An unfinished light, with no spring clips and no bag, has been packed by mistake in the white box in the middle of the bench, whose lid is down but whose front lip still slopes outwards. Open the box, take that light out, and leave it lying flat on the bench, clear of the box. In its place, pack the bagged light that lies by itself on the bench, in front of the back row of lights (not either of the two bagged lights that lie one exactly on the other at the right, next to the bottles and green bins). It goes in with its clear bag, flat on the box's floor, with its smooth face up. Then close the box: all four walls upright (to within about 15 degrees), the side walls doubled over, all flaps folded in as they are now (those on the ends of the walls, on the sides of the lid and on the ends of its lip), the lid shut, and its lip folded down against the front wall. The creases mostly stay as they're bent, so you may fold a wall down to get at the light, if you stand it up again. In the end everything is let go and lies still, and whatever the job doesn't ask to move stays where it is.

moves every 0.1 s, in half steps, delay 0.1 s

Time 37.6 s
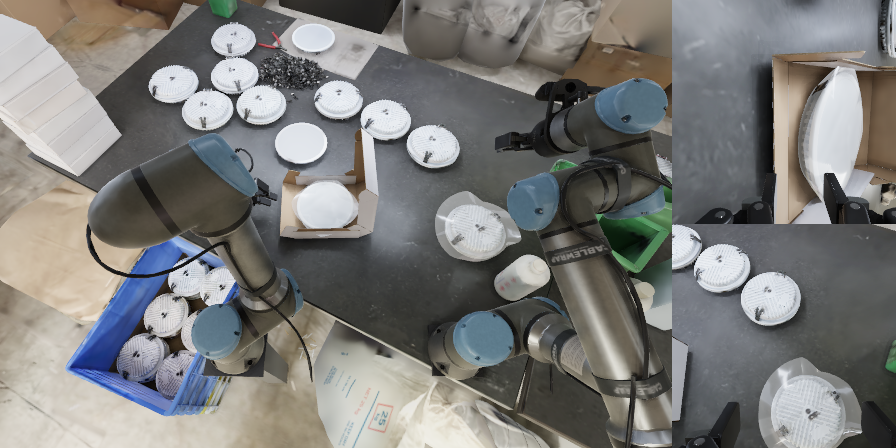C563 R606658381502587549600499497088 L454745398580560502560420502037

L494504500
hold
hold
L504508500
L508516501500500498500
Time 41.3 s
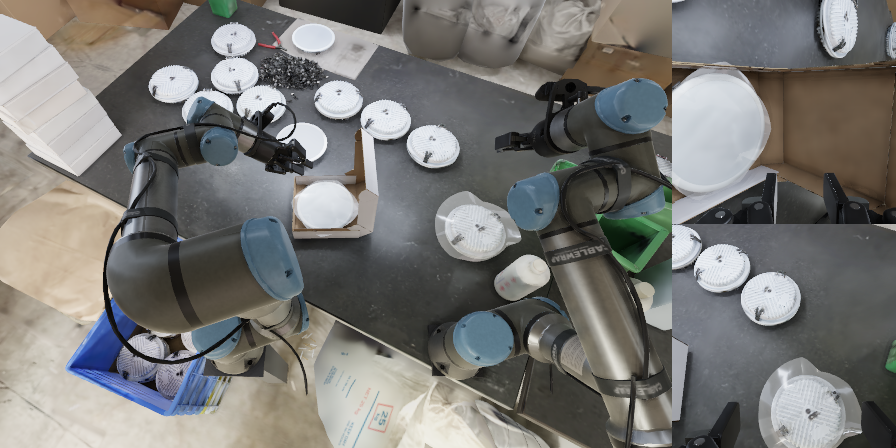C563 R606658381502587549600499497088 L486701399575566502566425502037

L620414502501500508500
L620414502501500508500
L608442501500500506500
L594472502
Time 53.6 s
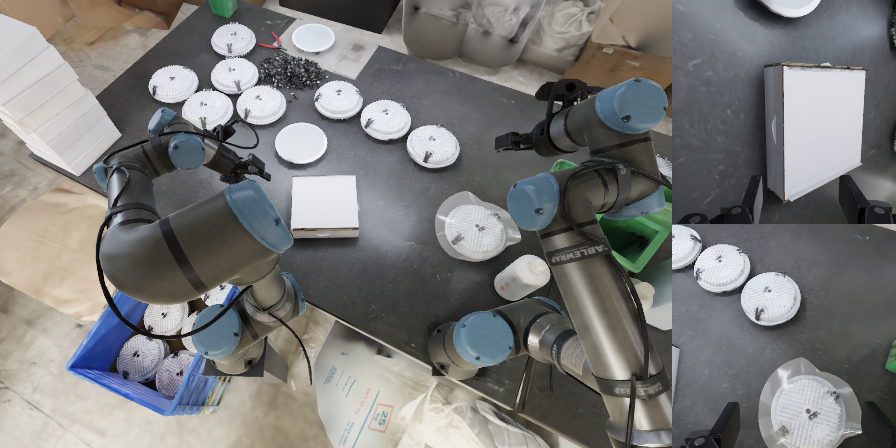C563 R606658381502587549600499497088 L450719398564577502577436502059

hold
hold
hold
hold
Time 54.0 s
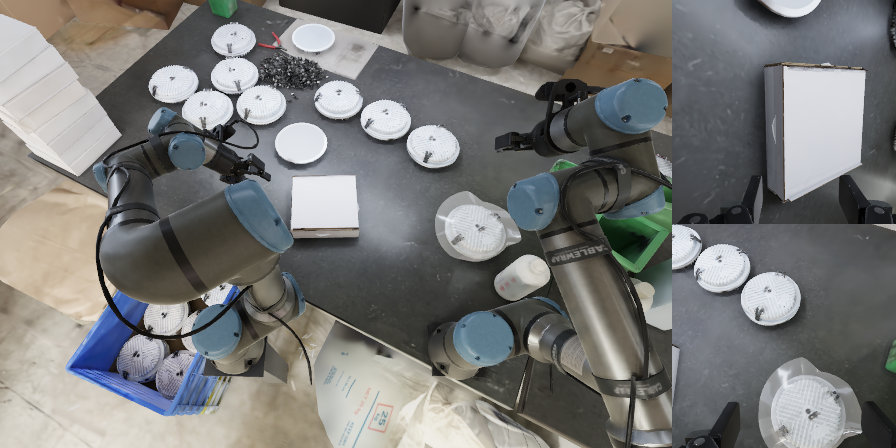C563 R606658381502587549600499497088 L450719398564577502577436502059

hold
hold
hold
hold
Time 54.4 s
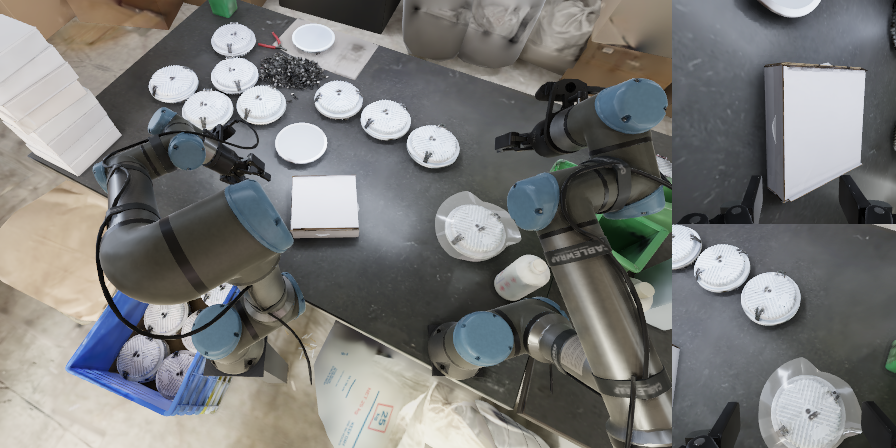C563 R606658381502587549600499497088 L450719398564577502577436502059

done
